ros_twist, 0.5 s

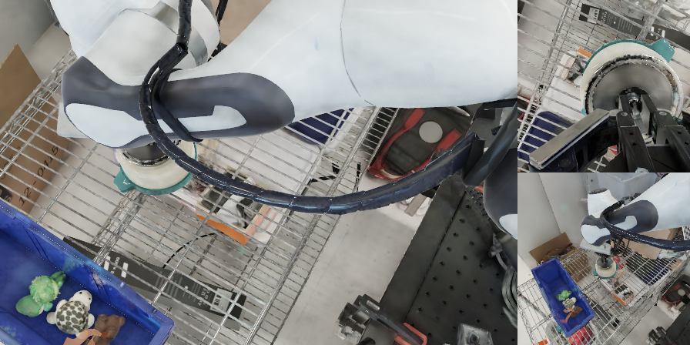R 747 115 109, -3 0 -100, 86 51 -2, 17. Camera 378 373 866, 23 -35 -91, -83 -55 0

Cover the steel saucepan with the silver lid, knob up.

twist: {linear: {x: 0.000, y: 0.000, z: 0.001}, angular: {x: 0.00, y: 0.00, z: 0.00}}
gripper: {position: 0.001}
